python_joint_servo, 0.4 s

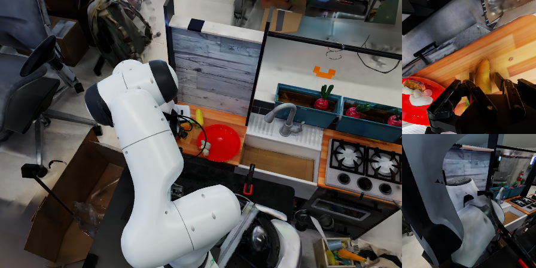R joints 43 63 -13 -112 18 180 44, 512 219 14, 19 -9 -98, 43 90 0, 49. Camera -185 -96 1265, 50 15 -85, 29 -96 0
arm.servo_j([0.746, 1.097, -0.227, -1.956, 0.316, 3.141, 0.773])
arm.gripper.move(0.049)

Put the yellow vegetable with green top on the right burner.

arm.servo_j([0.745, 1.097, -0.226, -1.956, 0.316, 3.142, 0.773])
arm.gripper.move(0.009)
